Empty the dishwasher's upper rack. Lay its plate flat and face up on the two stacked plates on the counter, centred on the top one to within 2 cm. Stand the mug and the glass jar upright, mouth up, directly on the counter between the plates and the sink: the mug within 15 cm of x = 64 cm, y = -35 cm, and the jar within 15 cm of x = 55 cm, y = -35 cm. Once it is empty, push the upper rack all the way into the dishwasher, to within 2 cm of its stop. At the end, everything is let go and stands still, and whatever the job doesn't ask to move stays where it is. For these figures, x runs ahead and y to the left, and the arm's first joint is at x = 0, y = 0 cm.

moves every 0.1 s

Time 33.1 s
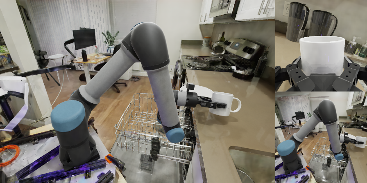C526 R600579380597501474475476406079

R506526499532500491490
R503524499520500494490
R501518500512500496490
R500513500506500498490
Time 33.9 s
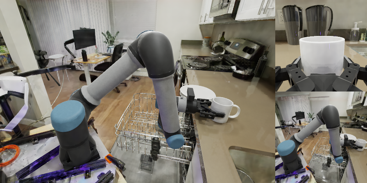C526 R602587380597501474474500403079

R500499500500500500514
R500498500500500500506
R500499500500500500506
R500499500500500500506
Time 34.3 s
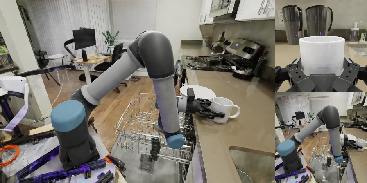C526 R602587380597501474474500403082

R500499500500500500506
hold
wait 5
R495500501
R491499502
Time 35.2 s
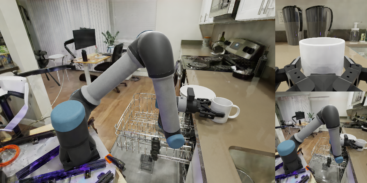C526 R601587380597500474474500403085

R478496506
R465493510
R451491514503501501500
R441490517505501503500
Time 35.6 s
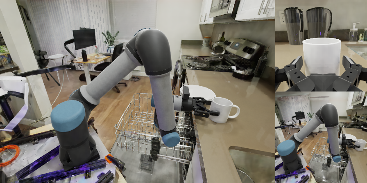C526 R594585382597501474474500403085

R428490521513501508500
R417490524521501513500
R415497530529504518500
R416504534536506523500
